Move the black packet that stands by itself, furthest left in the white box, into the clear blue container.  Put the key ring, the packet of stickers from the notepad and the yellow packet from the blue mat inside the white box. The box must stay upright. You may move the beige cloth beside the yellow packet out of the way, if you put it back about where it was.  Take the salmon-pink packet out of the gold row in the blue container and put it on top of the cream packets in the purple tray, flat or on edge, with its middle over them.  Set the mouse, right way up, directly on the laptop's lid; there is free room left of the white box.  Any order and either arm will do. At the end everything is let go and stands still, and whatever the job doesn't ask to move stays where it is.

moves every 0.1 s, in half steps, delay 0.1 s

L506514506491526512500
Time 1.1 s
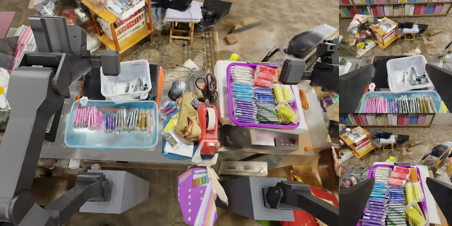C567 R600610333499564577600502499086 L445606338501567574600505495087

L510530510484552523500
L512536512480566530500
L512536512480566530500
L513534514479566528500
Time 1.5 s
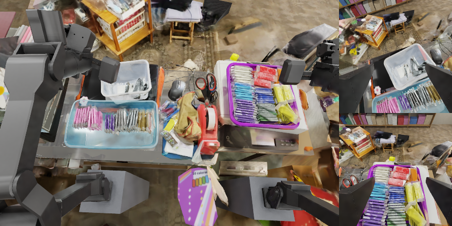C567 R600610333499564577600502499086 L446612340514577562589518458087

L510534513479566528500
L512536512479566528500
L509536511480564530500
L509534511480564530500
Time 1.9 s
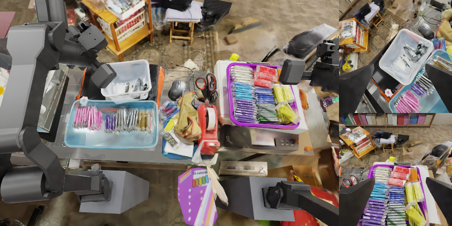C567 R600610333499564577600502499086 L448619344522588541556523421087

L509534511480566530500
L504534511482566529500
L503534510484566528500
L503532510489568529500
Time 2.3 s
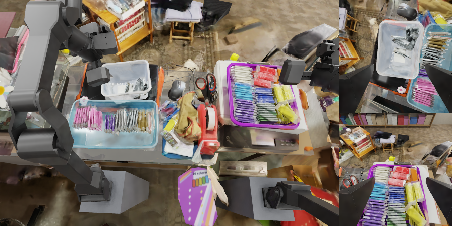C567 R600610333499564577600502499086 L450625348518596520511518402087

L502534511494568529500
L502532511497570527500
L500532512497570527500
L500530512497568527494
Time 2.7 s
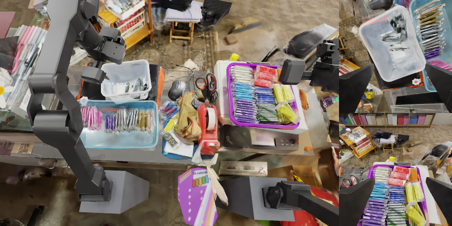C567 R600610333499564577600502499086 L452633351505599510455511411085

L500532512496568528494
L497530511494570529500
L497532511491570528500
L497530511493568527495
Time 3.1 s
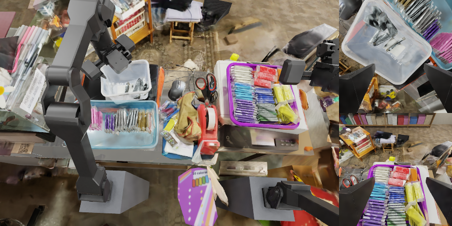C567 R600610333499564577600502499086 L453639353490599506418495442079

L499530510495570526500
L498530513496570528500
L498532513496570528500
L500518507497542518500
